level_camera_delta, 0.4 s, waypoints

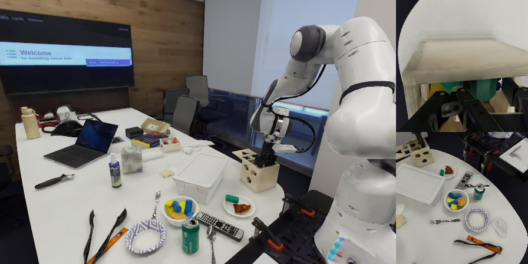R 358 557 950, -16 98 -8, -88 -18 -43, 45. Camera 662, 1 34 94, 100 -2 0

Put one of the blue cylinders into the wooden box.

R500499498500500500509
